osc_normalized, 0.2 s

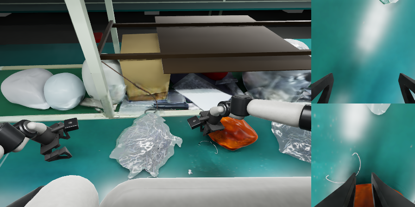R 459 -167 79, -3 17 -99, 96 29 2, 21. L 369 401 118, 13 -28 -95, -91 -42 0, 89. Base. Camera 63 59 672, 70 -1 -71, -1 -100 0

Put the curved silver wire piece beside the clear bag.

[-0.016, -0.008, -0.110, -0.010, 0.032, 0.012, 0.51, 0.000, 0.000, 0.000, 0.000, 0.000, 0.000, -0.98, 0.000, 0.000, 0.000]
